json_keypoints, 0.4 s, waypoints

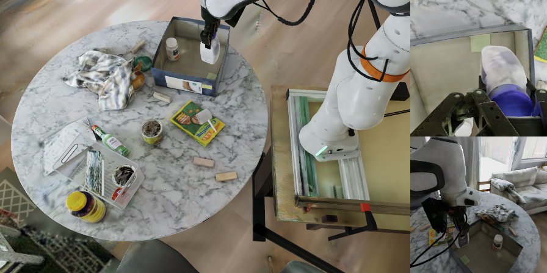R 425 -271 233, 2 0 -100, 32 95 1, 44. Camera 395 498 992, 3 -45 -89, -100 -7 0
{"arm": {"points": [423.4, -271.7, 353.4, 415.2, -301.5, 233.1, 435.8, -240.8, 233.7]}}

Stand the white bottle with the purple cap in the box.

{"arm": {"points": [523.6, -421.9, 348.6, 521.9, -433.7, 228.6, 526.0, -410.3, 228.6]}}
